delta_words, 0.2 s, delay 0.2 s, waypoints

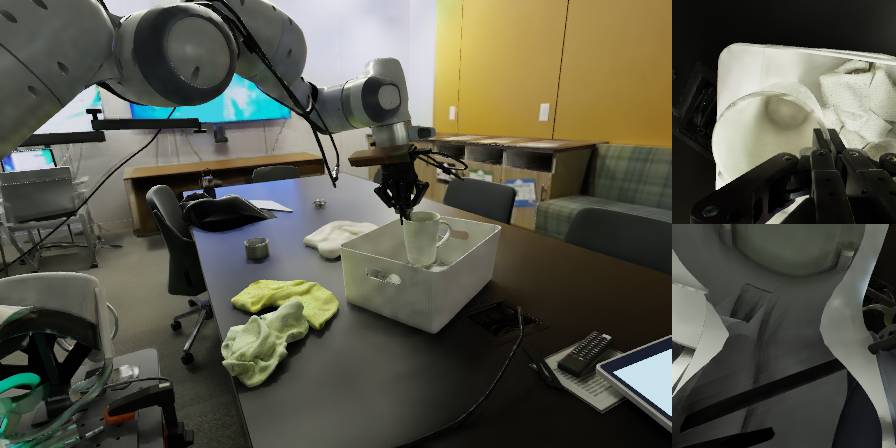R 150 253 841, 14 99 -4, -81 14 57, 6. Camera 505, -1 29 96, 100 5 0

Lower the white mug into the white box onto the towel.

R right 10 down 60 away 10 tipaway 1 ccw 1 close 5
